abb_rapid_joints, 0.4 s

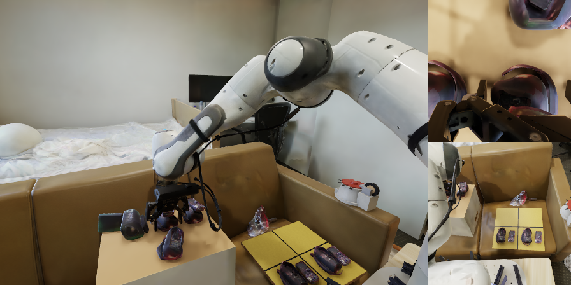R joints 2 57 23 -88 -20 135 34, 622 265 280, -10 7 -99, 4 100 6, 85. Camera 1 467 776, 81 -52 -28, -54 -84 0
MoveAbsJ [2.0,56.6,22.9,-88.1,-19.7,135.2,34.1], vmax, fine, tool0;
g_MoveTo 85.2;

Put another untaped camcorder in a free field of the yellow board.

MoveAbsJ [1.5,56.3,23.3,-88.7,-19.3,135.3,33.7], vmax, fine, tool0;
g_MoveTo 85.1;
